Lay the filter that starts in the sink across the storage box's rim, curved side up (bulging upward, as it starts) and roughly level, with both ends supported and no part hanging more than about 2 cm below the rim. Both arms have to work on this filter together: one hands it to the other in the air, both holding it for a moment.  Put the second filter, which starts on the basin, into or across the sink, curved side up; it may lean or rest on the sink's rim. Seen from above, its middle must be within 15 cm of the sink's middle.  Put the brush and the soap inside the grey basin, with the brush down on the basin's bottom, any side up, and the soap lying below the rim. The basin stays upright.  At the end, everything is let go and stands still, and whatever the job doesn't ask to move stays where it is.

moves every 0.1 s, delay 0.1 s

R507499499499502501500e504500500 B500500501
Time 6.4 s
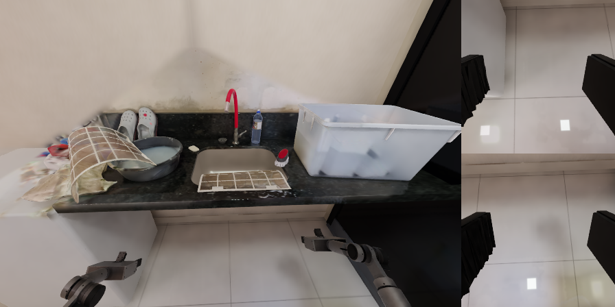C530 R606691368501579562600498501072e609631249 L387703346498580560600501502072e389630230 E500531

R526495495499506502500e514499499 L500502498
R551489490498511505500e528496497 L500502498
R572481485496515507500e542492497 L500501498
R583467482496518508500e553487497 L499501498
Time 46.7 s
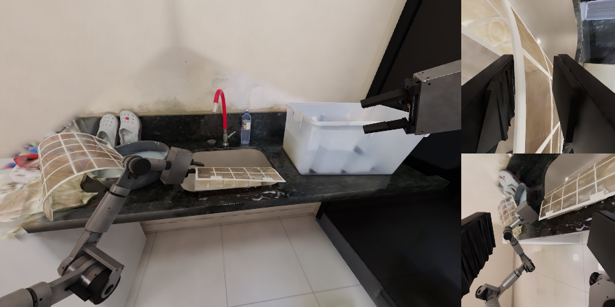C530 R585530355421543544551586508072e673543275 L462608406559549564536413534024e403611301 E500531

L501497502502498497500
L501496501503498497490
L500495501503497497490
L500496501502498497500
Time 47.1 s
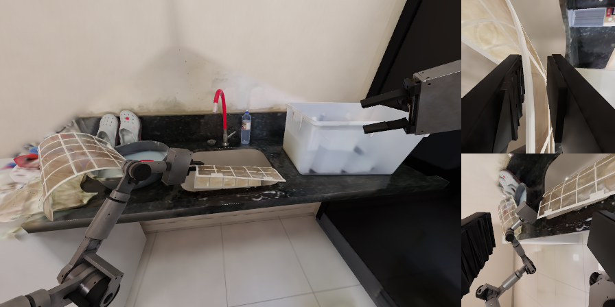C530 R585530355421543544551586508072e673543275 L463606407558543569529410532015e405614298 E500531

L500496501502498497500
L500497501502498498500
L501497501502498498500e494503497
L500497501502498498487e493502498
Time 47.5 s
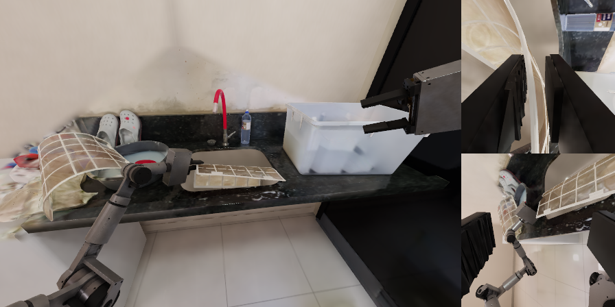C530 R585530355421543544551586508072e673543275 L463604408558539572525408530014e405615296 E500531

L499499500501499499487
L500498500502500500495
L500498501
L500498500502500500500
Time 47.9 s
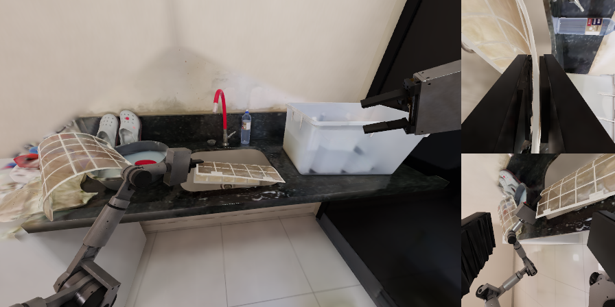C530 R585530355421543544551586508072e673543275 L463602408558535574520406528005e404616295 E500531

L500498500502499499496
L500499501
L500498501501499500496e494501500
L500497501502499499496e493501499
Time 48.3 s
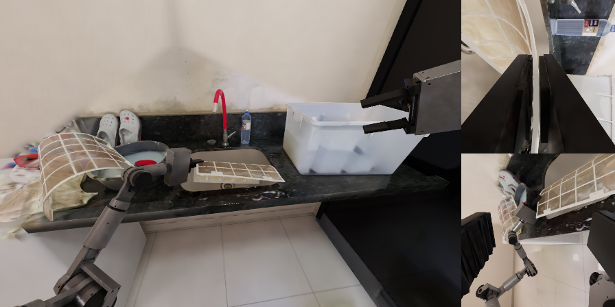C530 R585530355421543544551586508072e673543275 L463601408557533575518406527005e404617294 E500531

hold
L500499500501499499497
L500497500502499499497
hold
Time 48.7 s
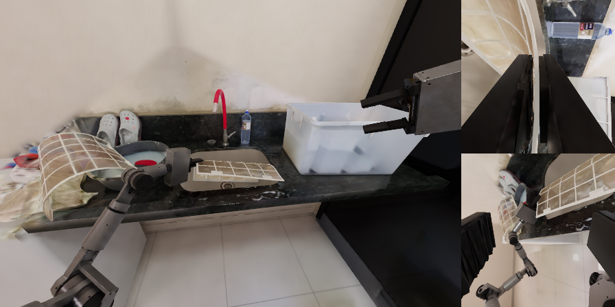C530 R585530355421543544551586508072e673543275 L463600408556530577516405526004e403617294 E500531

hold
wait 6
L499489500501501499497e501498503
L496462496504505497497e503493510
L492430488509510495497e506488517
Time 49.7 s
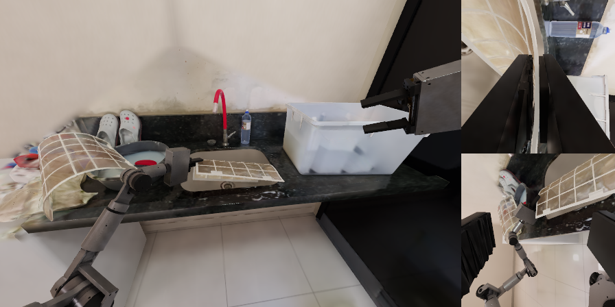C530 R585530355421543544551586508072e673543275 L462595407559529575518404522004e404616295 E500531

L489407478514513493497e508483521
L487404468517515494497e508481522
L487419466517513496497e507483519
L490447476512508497497e505489512
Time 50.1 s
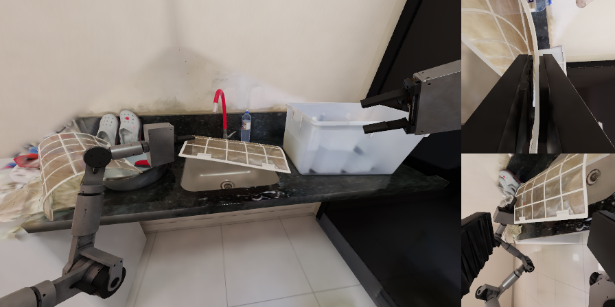C530 R585530355421543544551586508072e673543275 L458563396574510567515401499004e406611301 E500531

L496478490504503498497e503495505
L499495499
hold
hold
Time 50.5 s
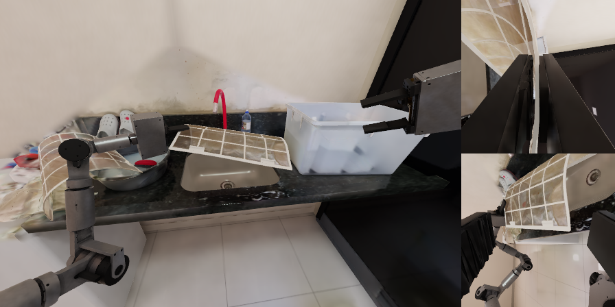C530 R585530355421543544551586508072e673543275 L457553392577504564513401491004e407608304 E500531

hold
hold
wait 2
L515488487503507497497e513496502
L547459456510523492497e541483506
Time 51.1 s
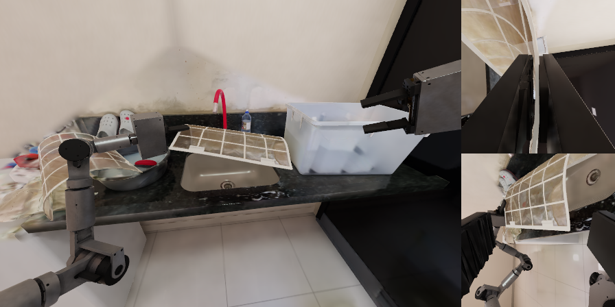C530 R585530355421543544551586508072e673543275 L457553391578503562512401490004e410607304 E500531

L567434427517534489497e560471507
L551441433516528490497e549473504
L521473469507512495497e522488500
L504494495
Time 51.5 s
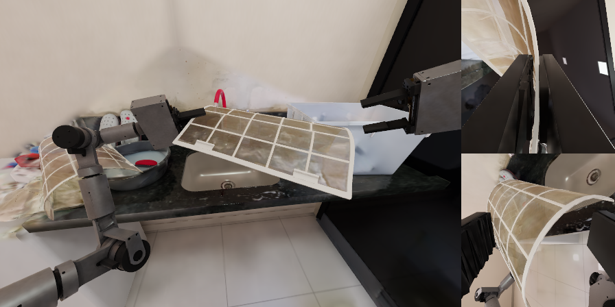C530 R585530355421543544551586508072e673543275 L479532367595484527493405469004e427599306 E500531

L500500500
hold
hold
hold
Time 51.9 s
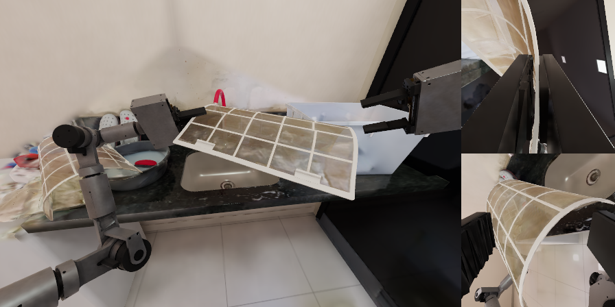C530 R585530355421543544551586508072e673544275 L479531367595483527492405469004e427599306 E500531

R501501499500500501500e501505499
R502504497500501506500e503520495
R501507494500501513500e504540492
R495511491499500518500e500556494
R483511488498497521500e492567501
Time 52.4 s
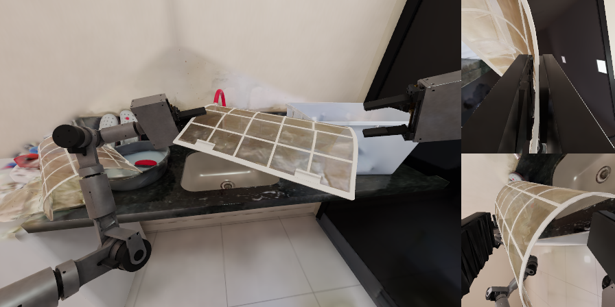C530 R586533353417532545539592507072e673555274 L479531367595483527492405469004e427599306 E500531

R468507485498493523500e483570510
R456501481499490523500e474566518
R452496477499488520500e470556521
R457493478500489515500e472540521
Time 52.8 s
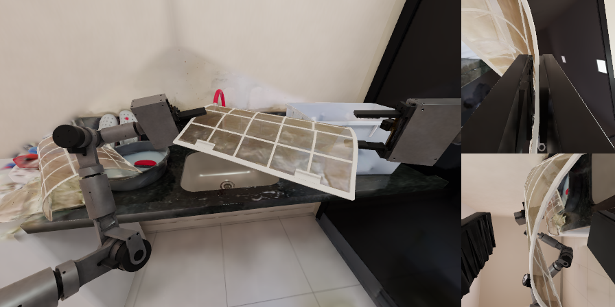C530 R571535346406505534508600506072e667581277 L479531367595483527492405469004e427599306 E500531

R472494485501493509500e481523514
R489497494500497503500e492508506
R498499499
hold
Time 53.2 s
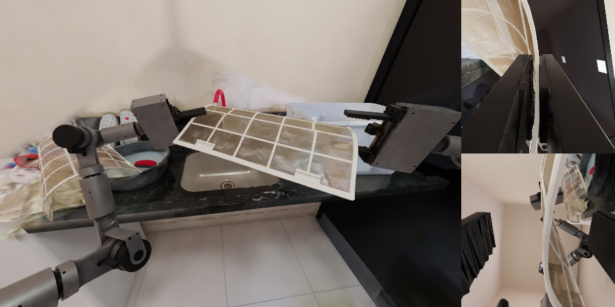C530 R562533341404495526496600506072e660591282 L479531367595483527492405469004e427599306 E500531

hold
hold
R500500500500500500460
R500499500500500500460
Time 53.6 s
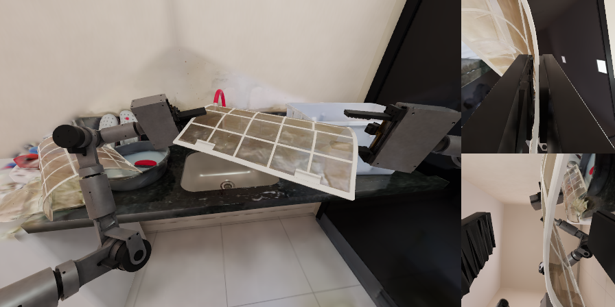C530 R562533341404495526496600506059e660591282 L479531367595483527492405469004e427599306 E500531

R500500500500500500460
R500500500500500500465
R500500500500500500486
hold
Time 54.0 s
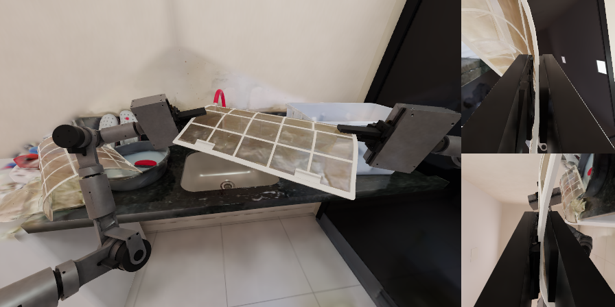C530 R562534341404496526497600507004e660591282 L479531367595484527492405470004e427599306 E500531

hold
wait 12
L500500500500500500540
L500500500500500500540
R500500500503500499497 L500500500499500499540
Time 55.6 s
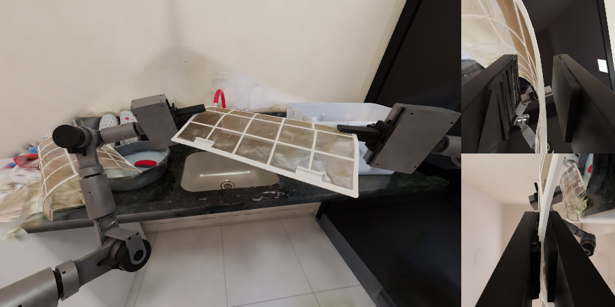C530 R562534341404495526496600504004e660591282 L479531367595484527493406468034e427599306 E500531

L500500500499500499529
L500500500499500500512
hold
hold
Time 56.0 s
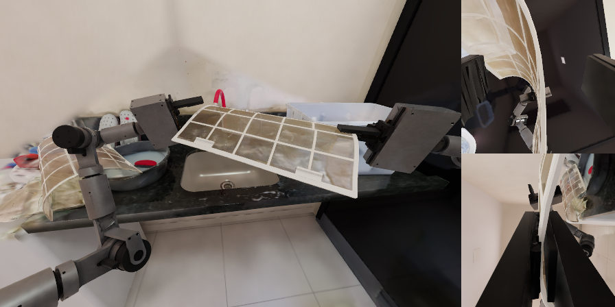C530 R562534341404495526496600505004e660591282 L478531368595483528492405469072e427599306 E500531

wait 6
L500500500502499502500e500498501
L502501498506497507500e501495503
L502501498512493513500e503491505
L499499498517490518500e504487507
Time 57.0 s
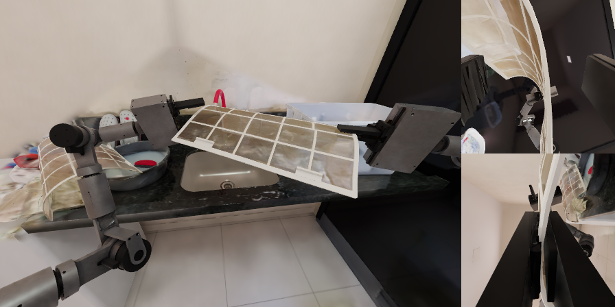C530 R562534341404495526497600506003e660591282 L479532367595489530501407463072e428597307 E500531

L495497498519487521500e505483508
L489493499520485522500e506482508
L482489499520484521500e506480508
L478486498519484519500e506481507
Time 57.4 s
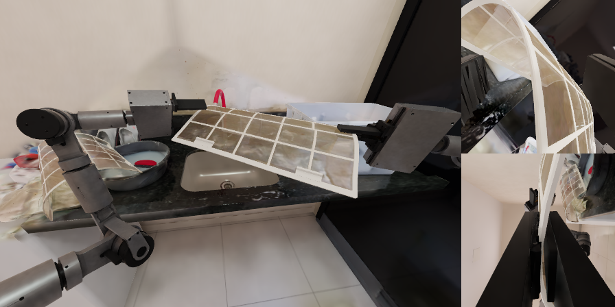C530 R562534341404495526497600506003e660591282 L475531367587508549538426444072e430591310 E500531

L476484497517485516500e505482506
L477484495514486513500e504484505
L481487495510489509500e503488504
L489491496506494505500e502492502
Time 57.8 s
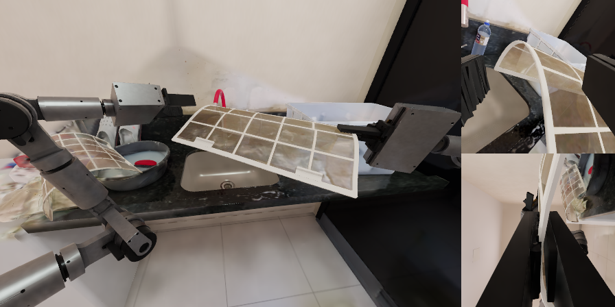C530 R562534341404495526497600506003e660591282 L465526366571513569565451442072e431584313 E500531

L496496498502498502500e501497501
hold
hold
hold
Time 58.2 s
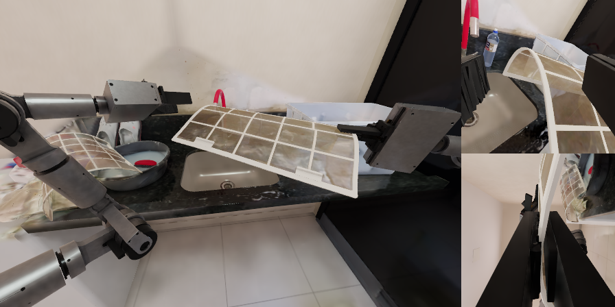C530 R562534341404495526497600506003e660590282 L464524365569513572569455443072e432582313 E500531

hold
R507494508503504498497e503494500
R524476526512515494497e512479501
R542452540521525490497e519462500
R552433540526528488497e521452500
R548429528525525489497e517454499
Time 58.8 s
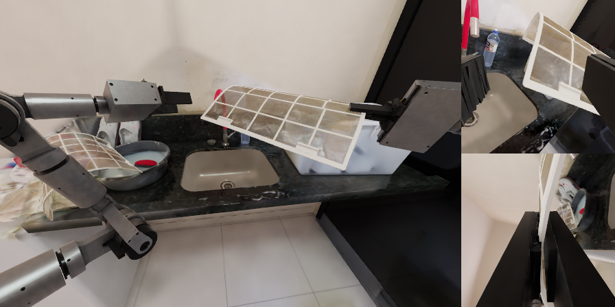C530 R574520353413496549511596527003e665581282 L464524365569513572569455442072e432582313 E500531

R531448512517517493497e510469498
R512478503507507498497e504488498
R502496500
hold
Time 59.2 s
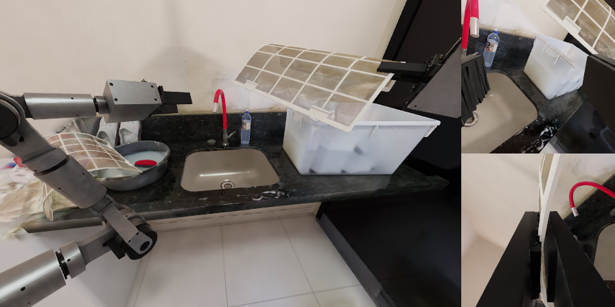C530 R585502359424490564525587542003e669569282 L464524365569513572569455442072e432582313 E500531

hold
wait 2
R511503514498504501497e501498498
R542511549492515505497e505494492
R581524581487528508497e508489485
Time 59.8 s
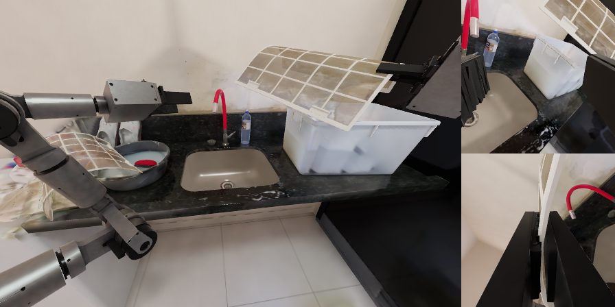C530 R590503365428491569525589538003e669569281 L464524365569513572569455442072e432582313 E500531

R610537590485536508497e510485482
R620544577487537506497e509483483
R607540554491531503497e507484486
R569527529494519501497e504489492
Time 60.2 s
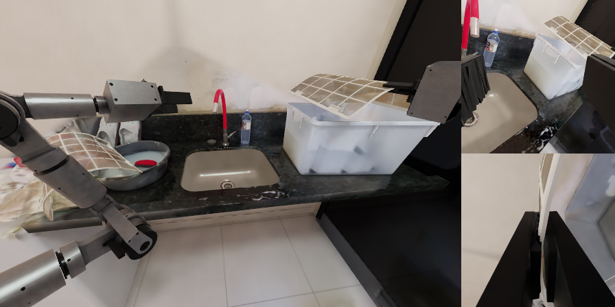C530 R634518399472501596526596507003e673563275 L464524365569513572569455442072e432582313 E500531

R526510509497507500497e501495497
R504501501
hold
hold
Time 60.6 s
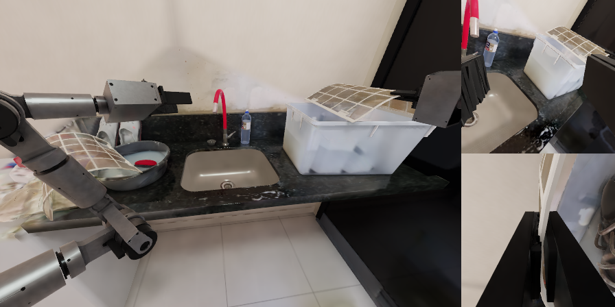C530 R646523404483505598526597500003e674561274 L464524365569513572569455442072e432582313 E500531

hold
R500500500500500500540
R500500500501500500540
R500500500500500500540
R500500500500500500529
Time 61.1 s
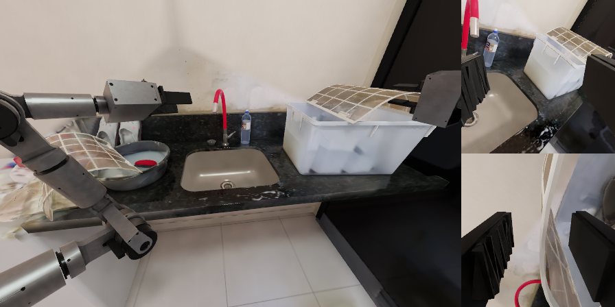C530 R646522404483504598526597500051e674561274 L464524365569513572569455442072e432582313 E500531

R500500500500500499513
hold
hold
hold
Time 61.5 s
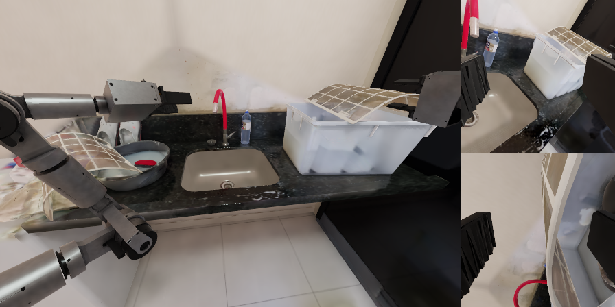C530 R646522404483504598527596500071e674561274 L464524365569513572569455442072e432582313 E500531

hold
hold
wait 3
R474514491497494496500e500503497
R427542471490482489500e501506491
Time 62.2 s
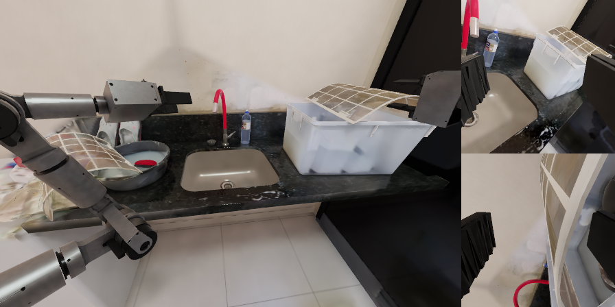C530 R644523403481505598528596501071e674561273 L464524365569513572569455442072e432582313 E500531

R421549463489479488500e502505490
R463525480494490494500e501503494
R494506496
hold
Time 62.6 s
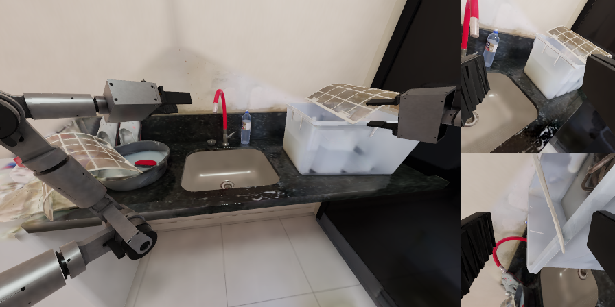C530 R622537393463520591540592496071e674562271 L464524365569513572569455442072e432582313 E500531

hold
hold
L498503502501499501500e499502500
L493511507501496506500e495505500
L485523513501492513500e490507501
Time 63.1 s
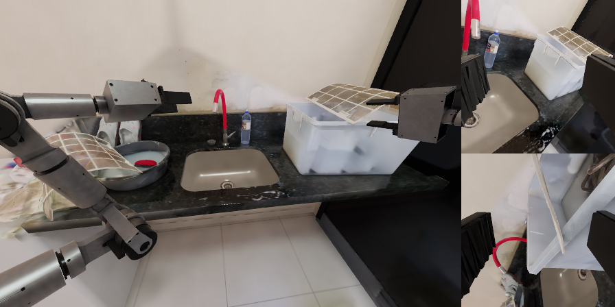C530 R622537393464520591540592496071e674562271 L463525365567514573570457443072e431583313 E500531

L476533518502488520500e486511501
L467541519502484525500e482515500
L459546518502482530500e478518499
L451548514502482535500e475519498
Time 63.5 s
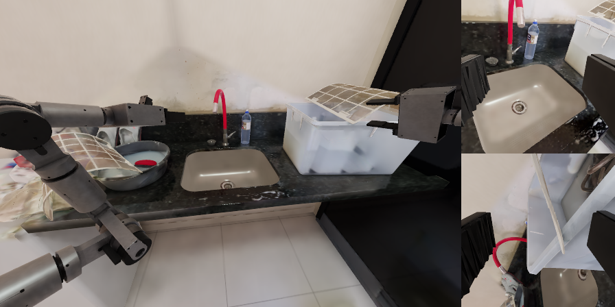C530 R622537393464520591540592496071e674562271 L451540372544530585590485458072e425587313 E500531

L444546508501481538500e473520496
L440543500500481540500e471521495
L440538492500481542500e469521492
L442531484499482543500e469521491
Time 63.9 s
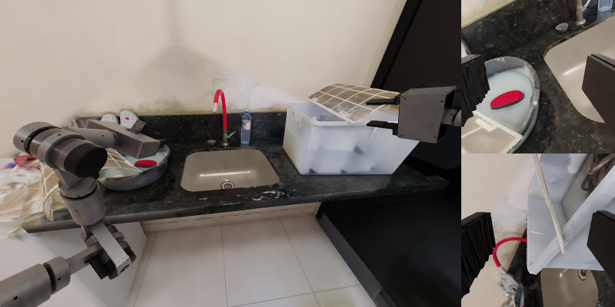C530 R622537393464520591540592496071e674562271 L427559374497541591591540485072e414596311 E500531

L447525477497483543500e470519489
L454519471497484542500e470518488
L462514467497486539500e470517487
L469510465497487536500e472515486
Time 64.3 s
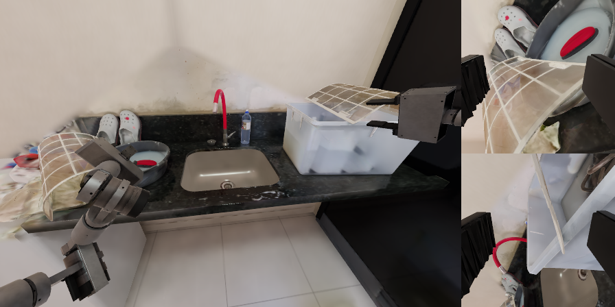C530 R622537393464520591540592496071e674562271 L405568363451528582551586501072e401604307 E500531

L477508465498489533500e474513486
L483507467498491529500e477511487
L488506471498492524500e481509488
L492505476499494518500e485507490
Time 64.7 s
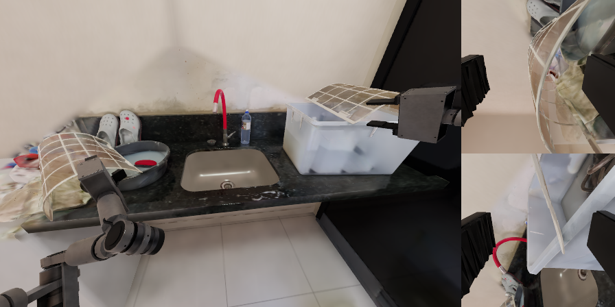C530 R622537393464520591540592496071e674562271 L396571349431503572506600501072e391609301 E500531

L495504482499497513500e488505493
L498503489499498508500e493503495
L499501496500499503500e498501498
hold
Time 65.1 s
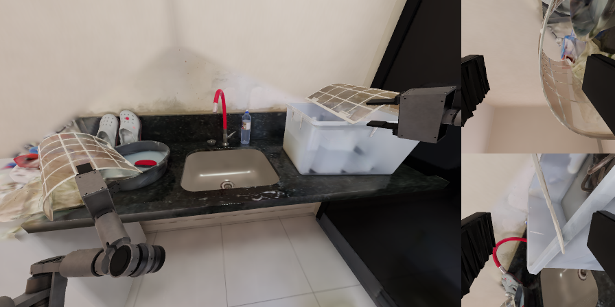C530 R622537393464520591540592496071e674562271 L394573342427493568490599500072e387611299 E500531

hold
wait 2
L487499515e483499498
L460496540499502500500e452494493
L452495541e446491491
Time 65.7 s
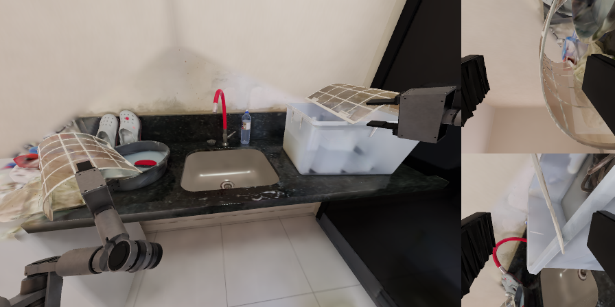C530 R622537393464520591540592496071e674562271 L387572351429492570489599500072e381610298 E500531

L473497517e472495494
L494500502
L500500500
hold
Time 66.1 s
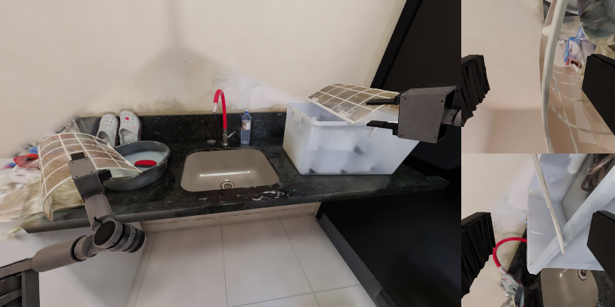C530 R622537393464520591540592496071e674562271 L379571355428493569489599499072e371609296 E500531

hold
L500500500500501500460
L500500500500501500460
L500500500500500500460
L500500500500500500464
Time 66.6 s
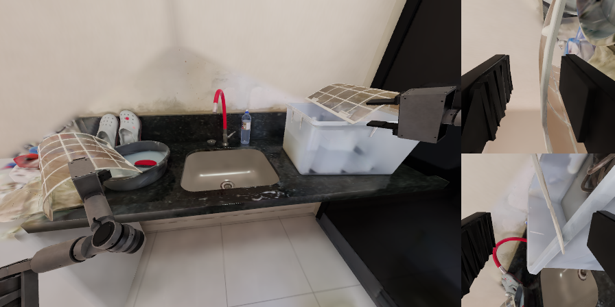C530 R622537393464520591540592496071e674562271 L380571355429493570489599499025e371609296 E500531

L500500500500500500486
hold
hold
hold
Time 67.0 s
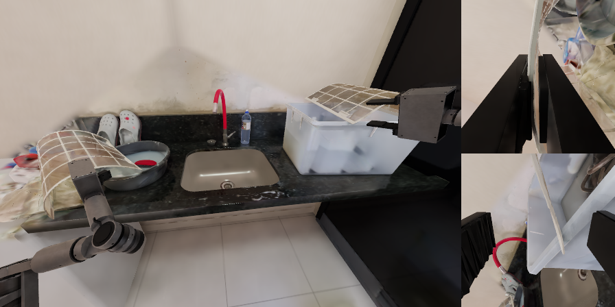C530 R622537393464520591540592496071e674562271 L380572355429493570489599499004e372608296 E500531

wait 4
L508475504510505496497e503495507
L521429505529512488497e511484522
L521420500532513487497e514481525
L509459497516506494497e507489513
L501491498504501498497
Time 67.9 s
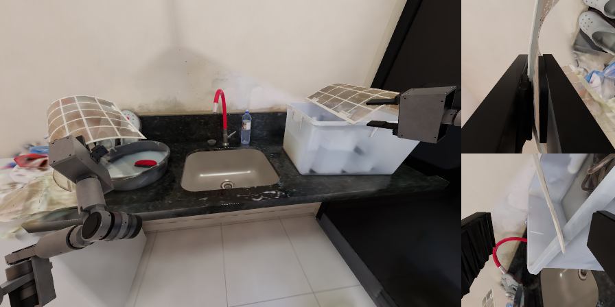C530 R622537393464520591540592496071e674562271 L386548356437477574504595532004e375604302 E500531

hold
hold
hold
L511503506497502501497e507500502
L540511522491506504497e525500508
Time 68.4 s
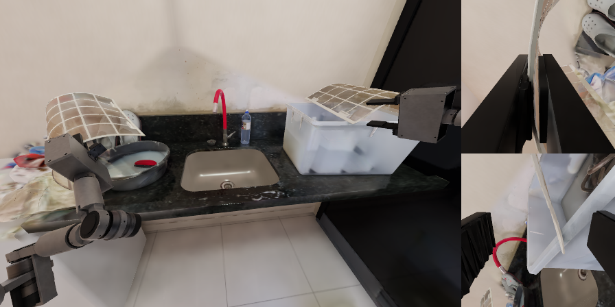C530 R622537393464520591540592496071e674562271 L387548356437477574504594533004e377603304 E500531

L578520537484512508497e547497514
L612523541479518513497e566492516
L638521532478522516497e579485513
L650518516480524518497e584477508
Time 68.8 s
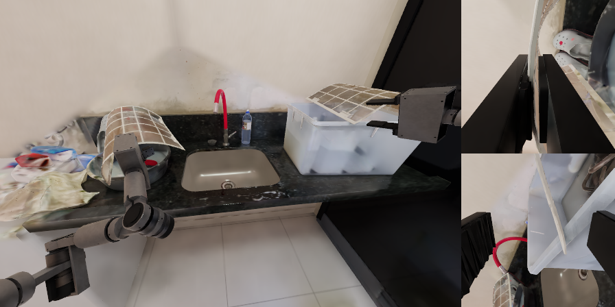C530 R622537393464520591540592496071e674562271 L424557371457491590493600507004e397600308 E500531

L646512498483524519497e580472501
L627507484487521518497e569471494
L598503479492517515497e553475491
L558501484496510509497e531484493
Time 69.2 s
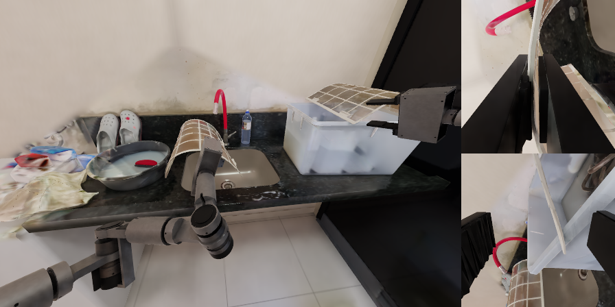C530 R622537393464520591540592496071e674562271 L481563371489508599466593489004e427591309 E500531

L521499492499504503497e512494497
L504499498
hold
hold
